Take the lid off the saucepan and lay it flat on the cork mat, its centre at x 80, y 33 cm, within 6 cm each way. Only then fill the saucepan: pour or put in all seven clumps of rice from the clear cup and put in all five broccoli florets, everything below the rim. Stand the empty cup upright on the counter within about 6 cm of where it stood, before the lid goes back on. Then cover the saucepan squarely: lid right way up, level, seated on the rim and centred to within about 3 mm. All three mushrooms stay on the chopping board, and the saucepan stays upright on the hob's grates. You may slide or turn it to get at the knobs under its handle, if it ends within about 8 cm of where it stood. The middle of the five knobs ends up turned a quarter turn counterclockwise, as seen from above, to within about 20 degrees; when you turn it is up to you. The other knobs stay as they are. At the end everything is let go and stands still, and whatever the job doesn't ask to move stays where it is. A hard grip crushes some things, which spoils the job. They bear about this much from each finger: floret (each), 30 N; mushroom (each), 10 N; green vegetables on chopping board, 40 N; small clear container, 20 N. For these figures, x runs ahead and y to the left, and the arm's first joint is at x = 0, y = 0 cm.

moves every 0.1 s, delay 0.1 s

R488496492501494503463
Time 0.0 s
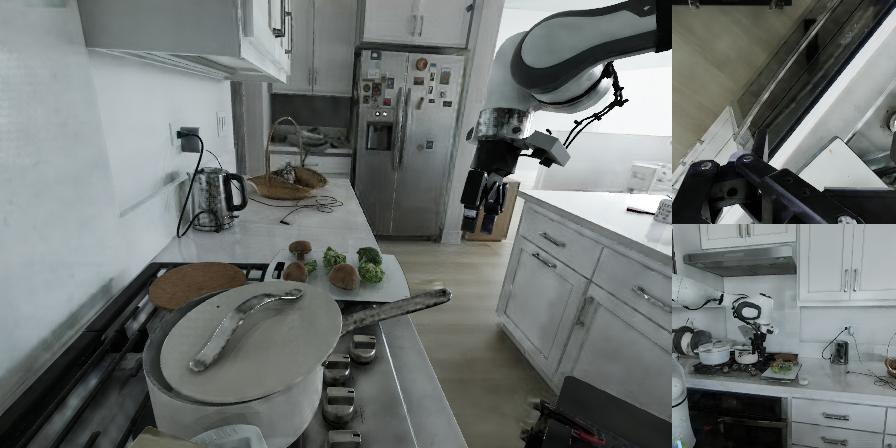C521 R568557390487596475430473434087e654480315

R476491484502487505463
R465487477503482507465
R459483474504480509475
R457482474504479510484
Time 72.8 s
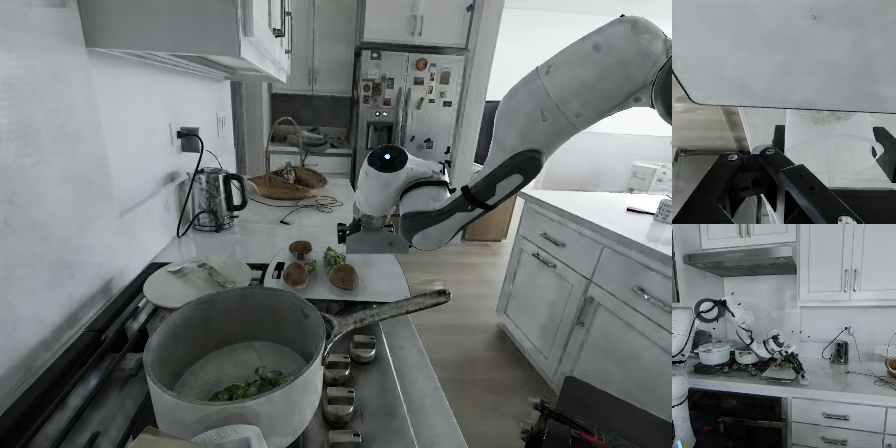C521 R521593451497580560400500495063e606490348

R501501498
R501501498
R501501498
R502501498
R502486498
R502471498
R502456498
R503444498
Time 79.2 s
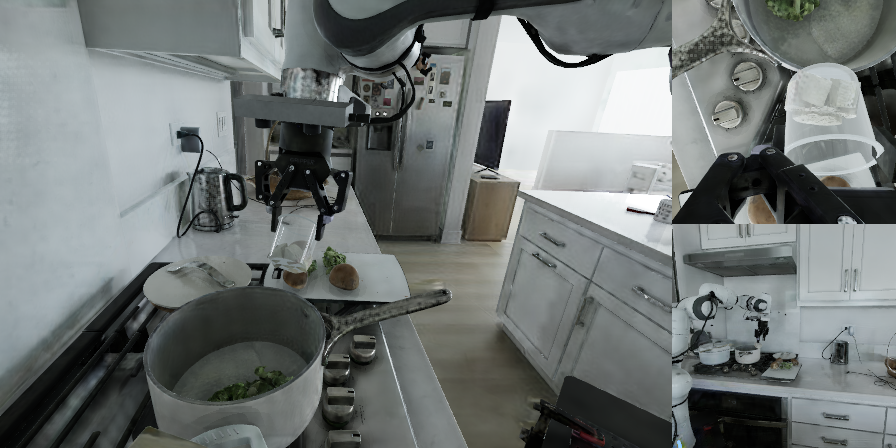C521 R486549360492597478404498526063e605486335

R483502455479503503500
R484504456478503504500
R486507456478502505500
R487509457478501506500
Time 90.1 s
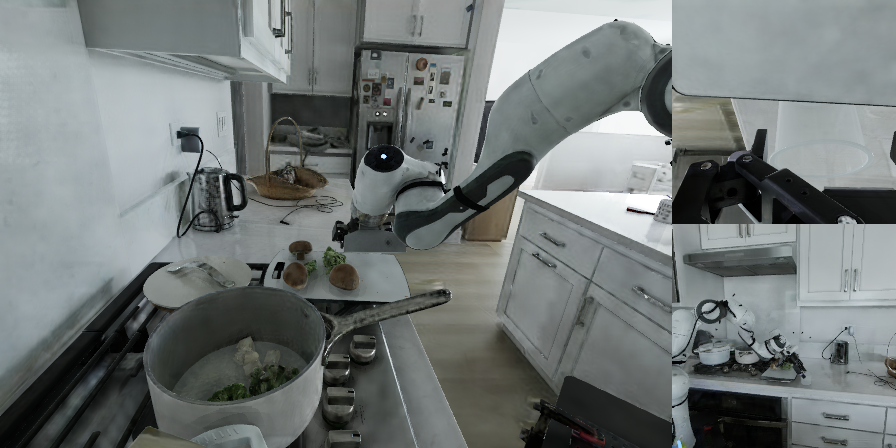C521 R520593454497580560400500494087e604491349

hold
hold
hold
R499501498
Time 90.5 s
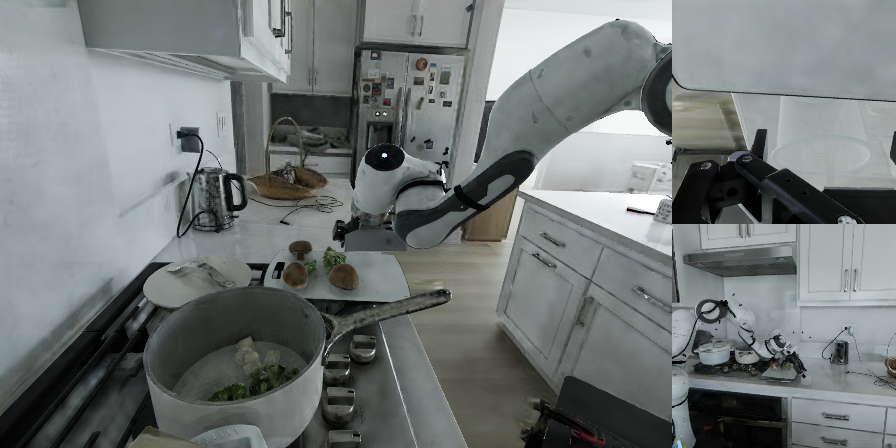C521 R520593454497580560400501494087e604491349

R499501498
hold
hold
hold
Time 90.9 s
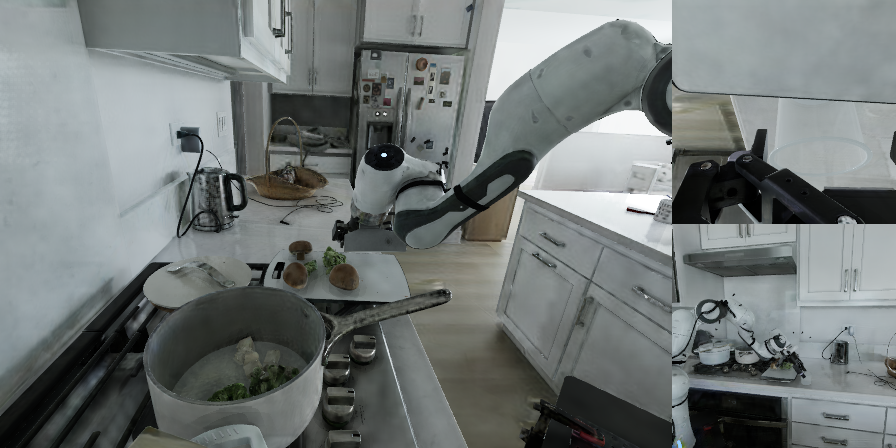C521 R520593454497580560400500494087e604491348

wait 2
R501481498495507502500
R501462497491514504500
R500446494487519504500
R499437492486520505500
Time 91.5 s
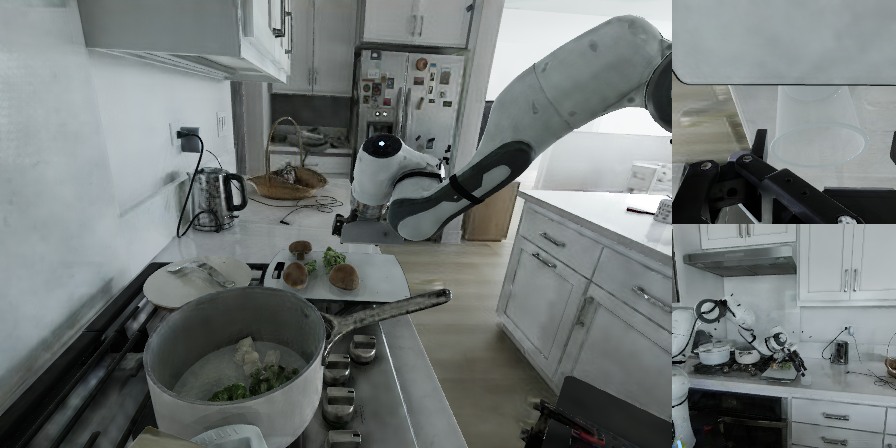C521 R520586453500585553400496505087e605490348

R494445484485521505465
R489457479484521505465
R482476472485521504468
R476489468486521504477
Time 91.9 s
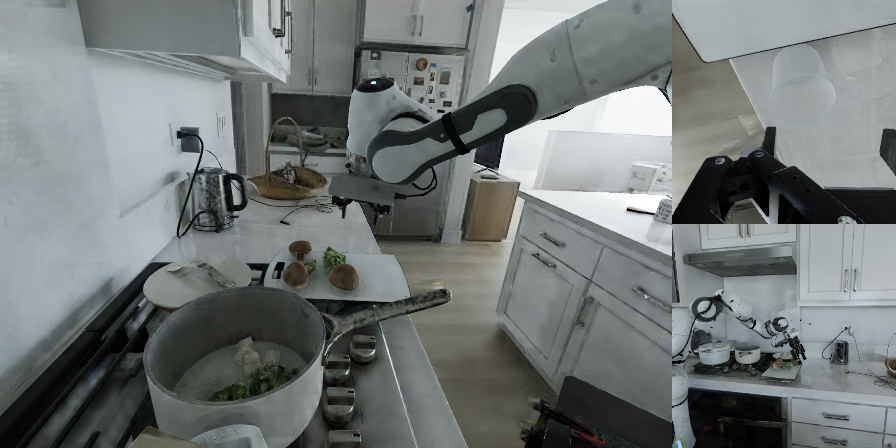C521 R518570446503592538404492525066e607488346

R472499466487521503486
R469505466488521503495
R467508466488521503500
R467508466488522503500
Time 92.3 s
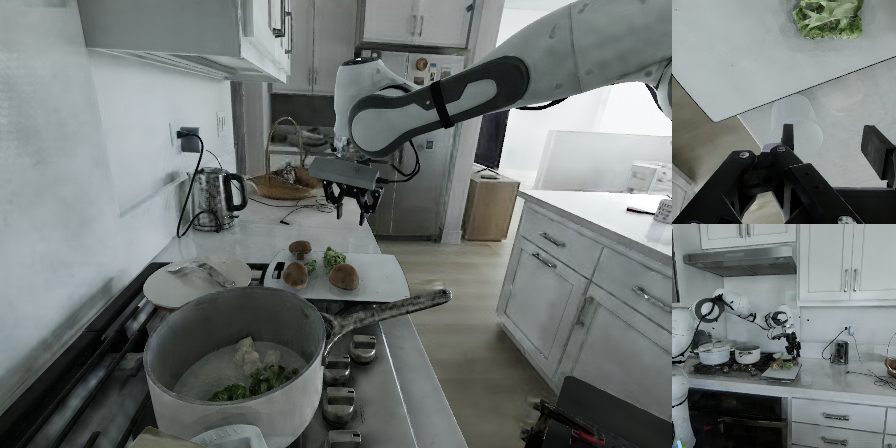C521 R510569434503597523410493542052e604490346

R468507466489522502500
R468505466489522502500
R469506466489522502500
R471506469489521502500
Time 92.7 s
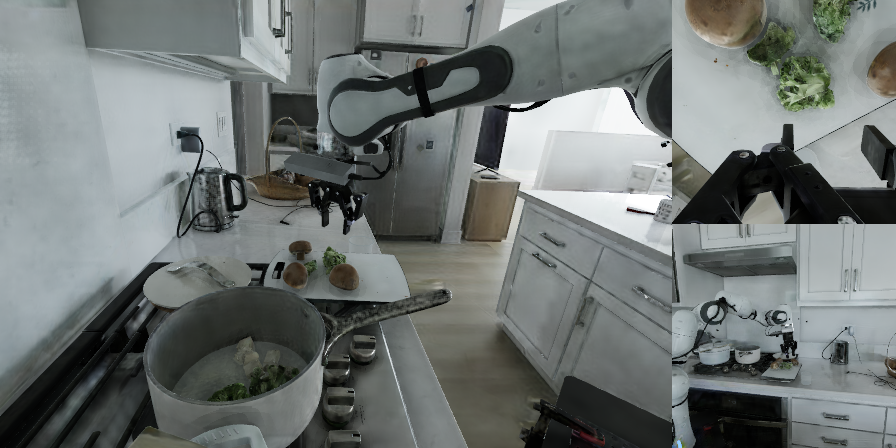C521 R501570422501600509419495558052e599493347

R477506477492517501500
R482508483495513499500
R485510486497510498500
R487510487498509498500
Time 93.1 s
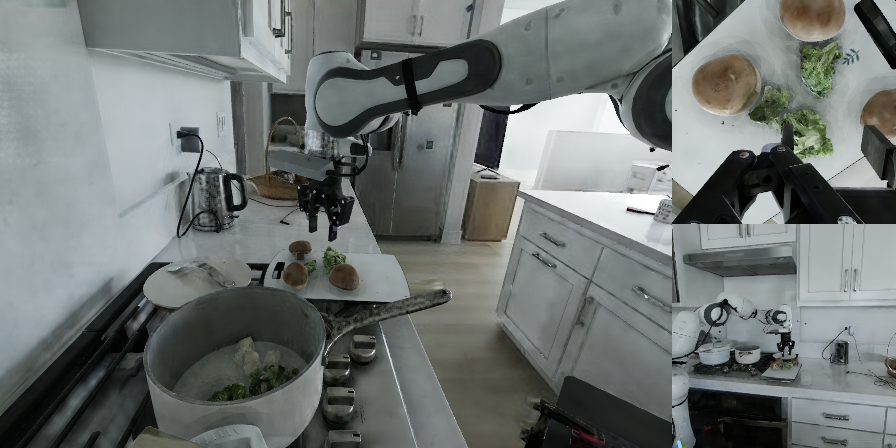C521 R495571414499600501425498566052e597495347

R488510488499508498500
R490509490500507498500
R492508492500507498500
R492507494500507498500
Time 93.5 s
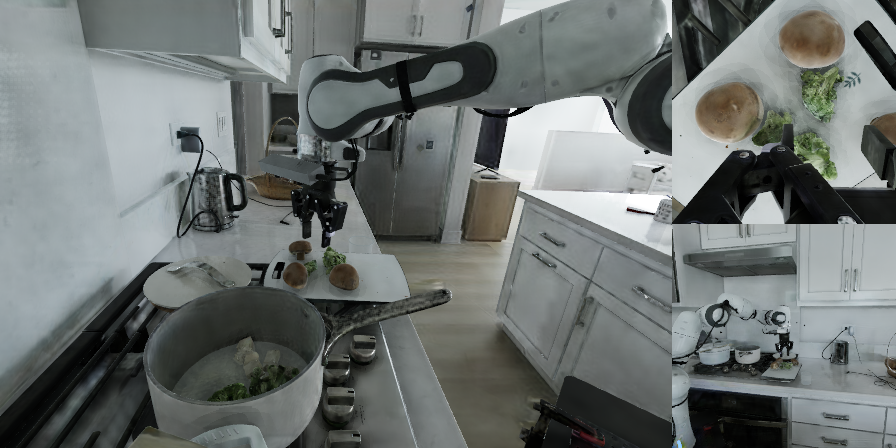C521 R492572410499600500426499568052e595495347

R493507494500506498500
R493508495500506498500
R493507496501506498500
R494506498501506498500
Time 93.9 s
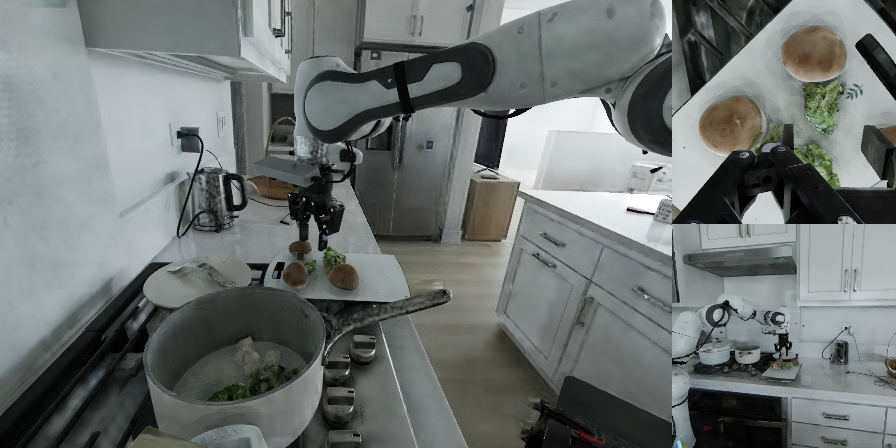C521 R491573408499600499427500568052e595496347

R496505500501506498500
R496505502501505498500
R497505502501505498500
R497505502501505498500
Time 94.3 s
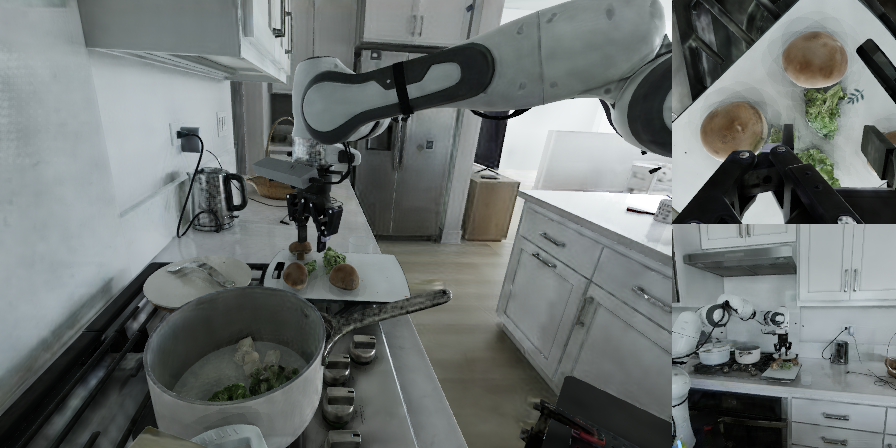C521 R491573408499600499428500569052e594496347

R498504502501505498500
R499503502501503498500
R501501502
R502499502
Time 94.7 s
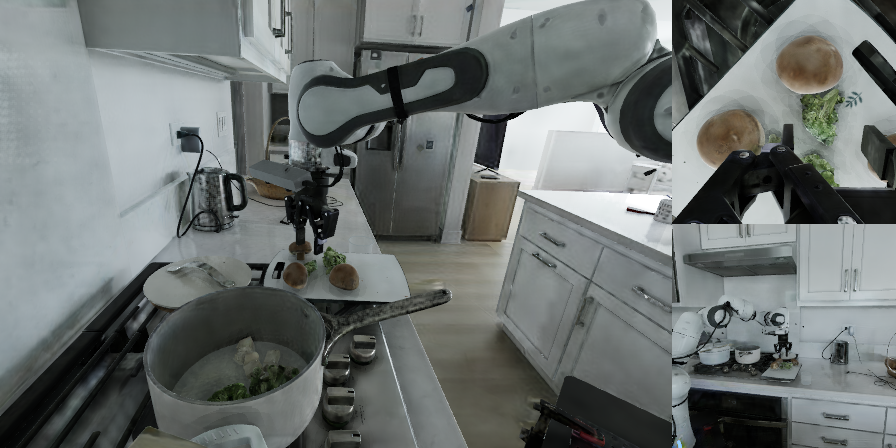C521 R489575408500600499430501572052e593497347

R502499502
R502499502
R502499501
hold
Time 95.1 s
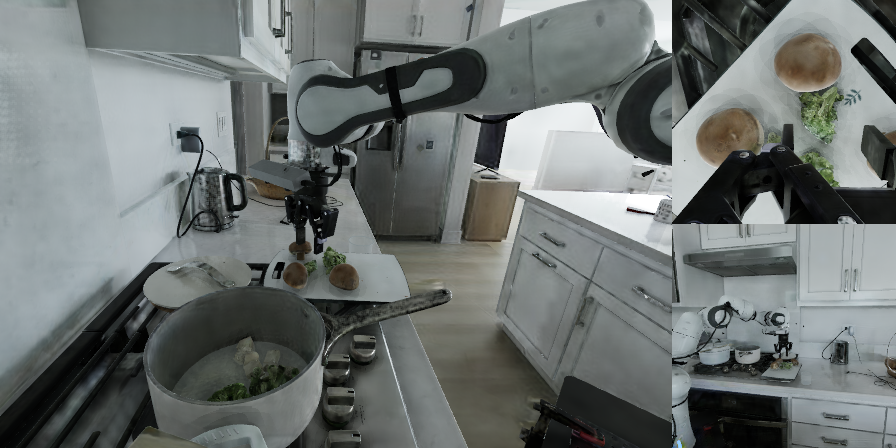C521 R490574408500600499431501572052e592497347

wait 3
R502515502
R502529503
R501540502
R499545503
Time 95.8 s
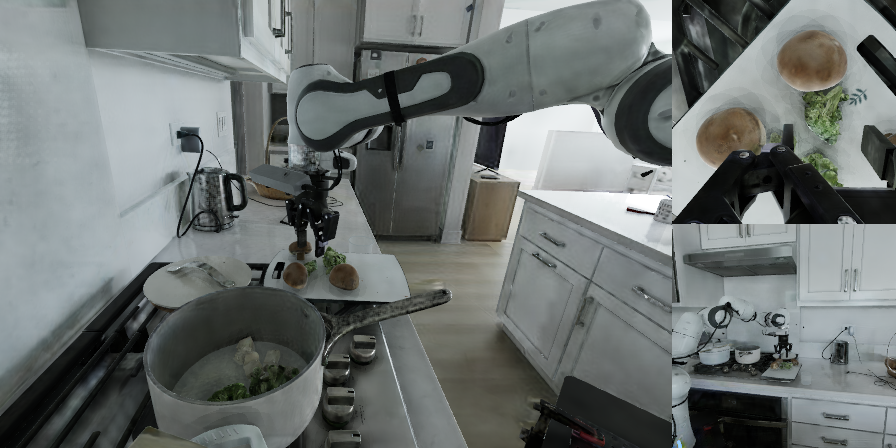C521 R491579408502600499431502572052e592498347

R498539503
R498531502501500503500
R498518502501499503500
R498508502501499503500
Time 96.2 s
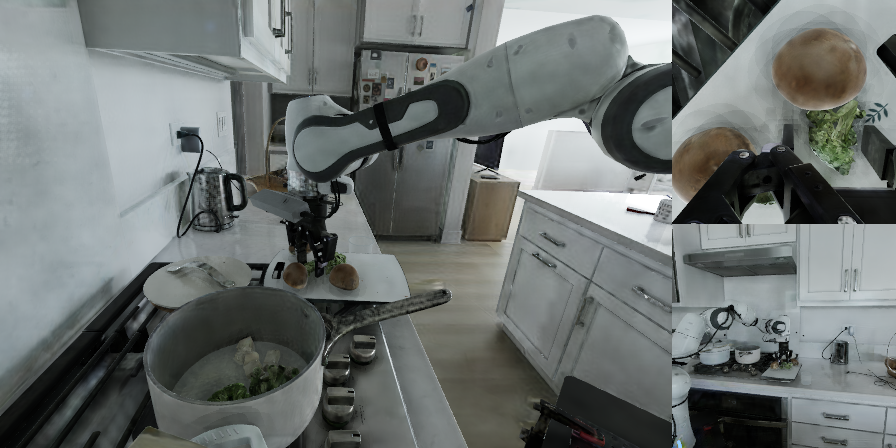C521 R491590408503600499431503572052e590500348

R498503501501499503500
R498501502501499503500
R498501502501499503460
R498501502501499503460
